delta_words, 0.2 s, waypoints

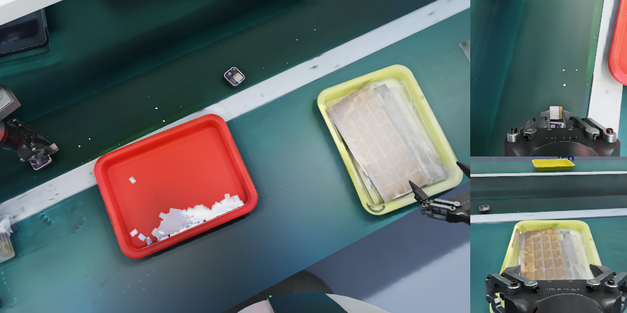R 390 803 204, -30 56 77, 93 -1 36, 103. L -415 897 282, 17 98 13, 61 0 -79, 20. Camera 938, 0 96 28, 100 0 0

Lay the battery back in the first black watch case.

L up 2 near 1 ccw 9 close 4
